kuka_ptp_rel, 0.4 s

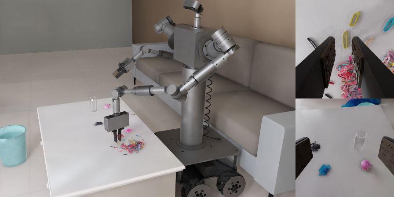R joints 61 -106 -68 -134 32 54 -9, 377 -437 292, 80 1 -60, -2 -100 -4, 78. L joints 31 113 -52 -39 -36 78 19, 508 82 35, 0 1 -100, -95 -31 0, 19. Camera 895 1678 897, -32 -88 -34, -94 34 0

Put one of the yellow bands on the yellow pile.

L: PTP_REL {A1 -0.62, A2 1.24, A3 0.10, A4 3.83, A5 -0.42, A6 -2.76, A7 1.21}
L: GRIP(18.0)
